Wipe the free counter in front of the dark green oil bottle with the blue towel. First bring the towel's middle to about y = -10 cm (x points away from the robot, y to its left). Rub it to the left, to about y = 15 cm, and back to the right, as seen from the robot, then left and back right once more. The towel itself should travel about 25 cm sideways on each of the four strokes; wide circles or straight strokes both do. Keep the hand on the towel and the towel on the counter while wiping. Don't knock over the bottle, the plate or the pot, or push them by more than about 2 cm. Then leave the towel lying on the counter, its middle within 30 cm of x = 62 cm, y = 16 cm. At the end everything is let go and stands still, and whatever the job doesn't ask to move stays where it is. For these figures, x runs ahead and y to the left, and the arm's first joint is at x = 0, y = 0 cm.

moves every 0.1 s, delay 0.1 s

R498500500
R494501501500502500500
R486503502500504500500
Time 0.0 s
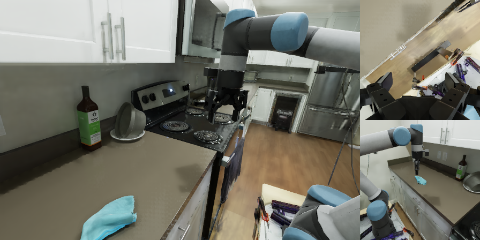C520 R538550380500600499591500541085

R476505503500507500500
R466507504500511500500
R455510503500514500500
R445514502500516500500
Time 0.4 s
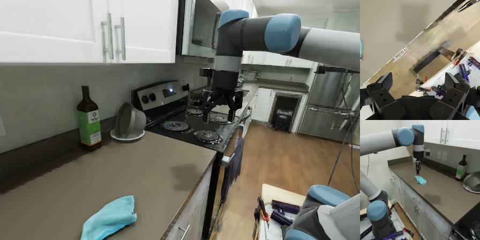C520 R534551381500600499593500537085

R435518499500519499500
R426523495500521499500
R418528489500523499500
R412534482500524500500
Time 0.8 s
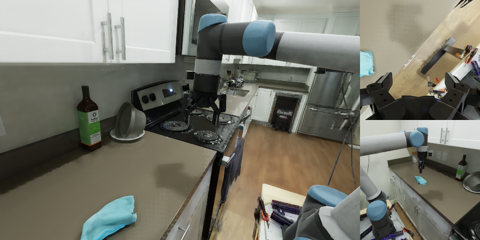C520 R519555381500600499598500521085

R408539475500525500500
R405545467500526500500
R405550459500527500500
R406554451500527500500
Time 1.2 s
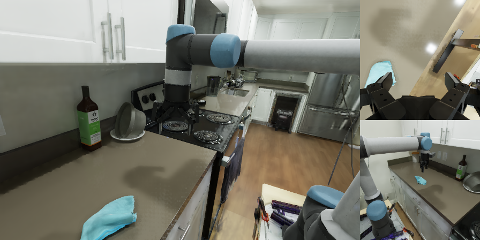C520 R497563376500600499600500501085

R409558443500527500500
R413561437500526499500
R420563433500525499500
R427563430500524499500
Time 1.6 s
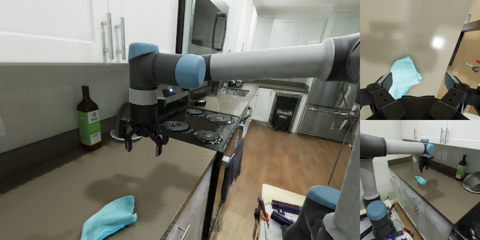C520 R475576364500600499598500478085

R436562430500522500500
R445558433501520500500
R454554438501518500500
R463547445500515500500
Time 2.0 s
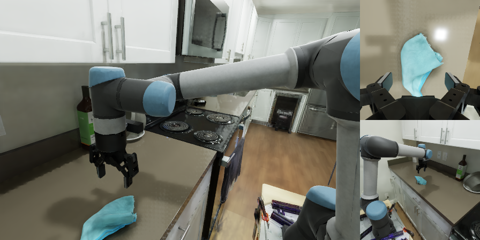C520 R458591348500600500592500460085

R471539454500512500500
R480529466500509500500
R488519478500506499500
R493512487500503499500
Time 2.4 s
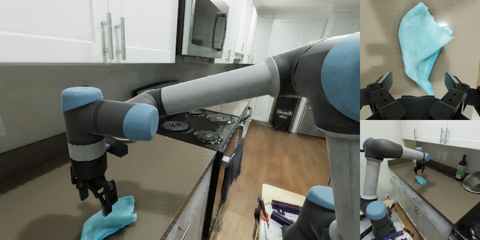C520 R450600337500600500587500450085

R497507493
R499505496
R500503498
R500503498
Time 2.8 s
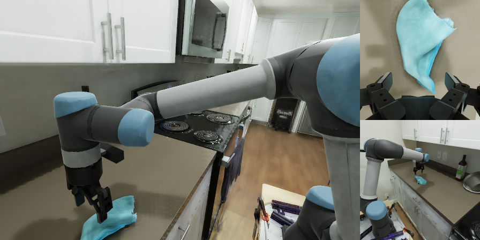C520 R449602335500600500586500449085

R500502499
hold
hold
hold
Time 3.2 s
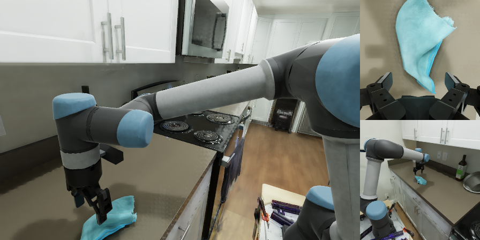C520 R449602335500600500586500449085

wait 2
R501506501500502501500
R500511502
R500516503500504501500
R500518504500504500500
R501519504500505500500
R501519505500504500500
